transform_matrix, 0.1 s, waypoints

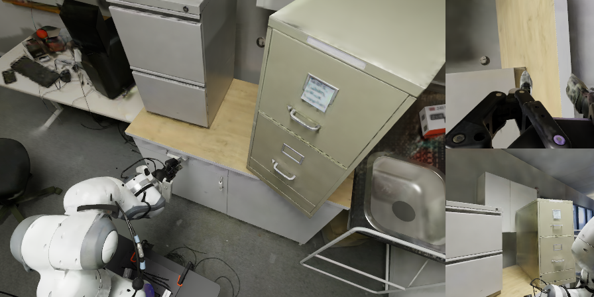R 569 86 74, 92 -23 -31, -30 10 -95, 38. Camera 97 -355 1103, 51 24 -83, 42 -91 0
matrix: -0.249 -0.295 0.923 0.569 -0.968 0.098 -0.230 0.086 -0.022 -0.950 -0.310 0.074; gripper: 0.038

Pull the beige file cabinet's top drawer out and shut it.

matrix: -0.346 -0.276 0.897 0.545 -0.937 0.055 -0.345 0.020 0.046 -0.960 -0.277 0.144
